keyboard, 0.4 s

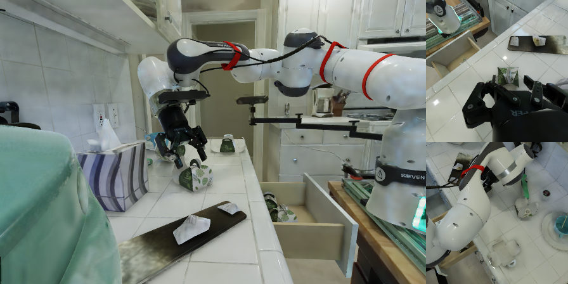R -59 175 540, 42 81 -41, -74 3 -68, 79. Camera 450, -1 21 98, 100 2 0

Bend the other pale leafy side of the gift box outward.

> d8 f16 s9 x1
